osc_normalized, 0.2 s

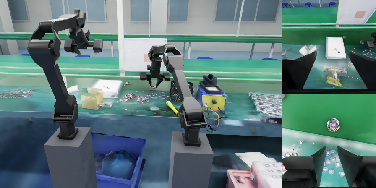R 515 -90 41, 22 7 -97, 17 -98 -3, 29. L 352 261 273, 74 3 -67, 3 -100 -1, 86. Camera -655 -105 462, 92 8 -38, 8 -100 0

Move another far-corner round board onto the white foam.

[-0.028, -0.280, -0.008, -0.058, 0.083, -0.220, 0.29, 0.000, 0.000, 0.000, 0.000, 0.000, 0.000, -1.00]
